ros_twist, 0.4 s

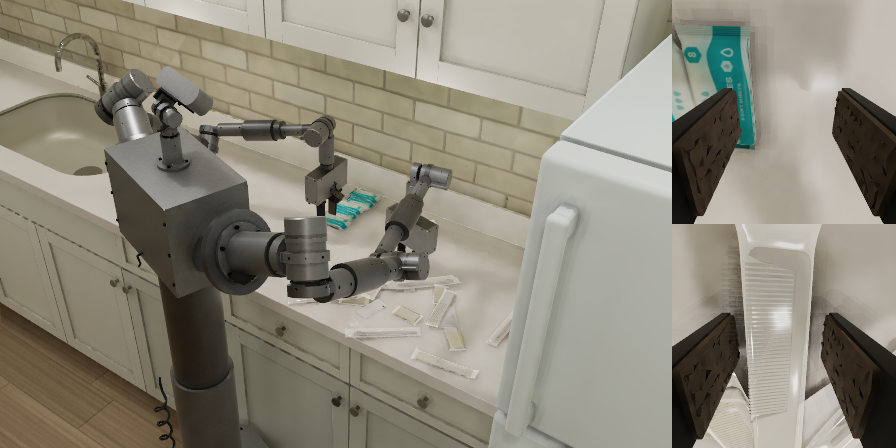R 566 -63 20, -1 1 -100, 12 -99 -1, 42. L 494 223 61, 0 1 -100, -94 -33 0, 47. Camera -553 -1268 1275, 48 67 -56, 81 -59 0

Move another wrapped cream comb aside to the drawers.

right_twist: {linear: {x: 0.000, y: 0.000, z: -0.006}, angular: {x: -0.01, y: 0.00, z: 0.00}}
right_gripper: {position: 0.032}
left_twist: {linear: {x: 0.000, y: 0.000, z: 0.000}, angular: {x: 0.00, y: 0.00, z: 0.00}}
left_gripper: {position: 0.047}
